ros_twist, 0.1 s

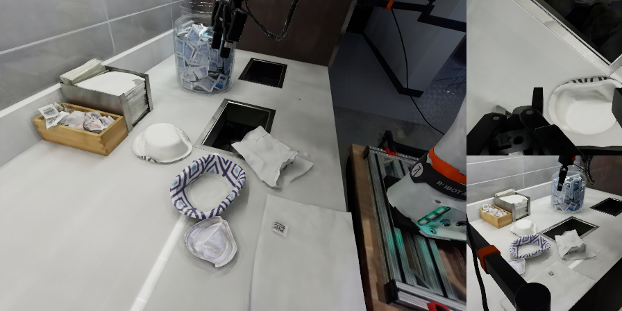R 584 -58 211, 14 13 -98, -67 75 0, 59. Camera 380 499 396, 17 -72 -67, -94 -32 10

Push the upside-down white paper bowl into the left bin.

twist: {linear: {x: 0.054, y: 0.233, z: -0.110}, angular: {x: -0.13, y: 0.08, z: 0.99}}
gripper: {position: 0.059}
